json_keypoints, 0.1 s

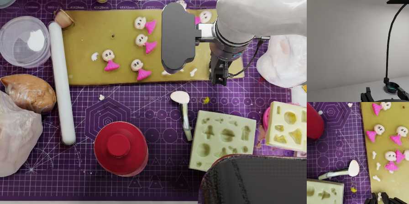R 320 -27 25, -1 0 -100, 100 0 -1, 16. L 425 316 236, 93 -26 -26, -27 -96 2, 62. Camera 109 83 753, 20 1 -98, 3 -100 0
{"right": {"points": [321.6, -26.6, 144.5, 301.9, -27.2, 24.7, 338.4, -27.1, 24.3]}, "left": {"points": [313.8, 347.6, 266.5, 414.4, 276.5, 236.4, 436.4, 355.5, 235.2]}}

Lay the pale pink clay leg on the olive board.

{"right": {"points": [322.8, -26.4, 175.6, 301.7, -26.9, 55.6, 343.7, -26.8, 55.6]}}
